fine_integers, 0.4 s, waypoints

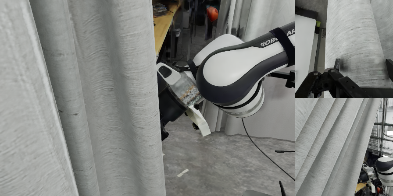R 517 -41 337, 61 38 -69, -53 85 0, 74. Camera 307 372 736, 31 -80 -51, -93 -36 0
51676,-4119,33654,-6412,22627,2785,7426

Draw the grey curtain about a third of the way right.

53124,-10271,33674,-6486,22849,2695,3387
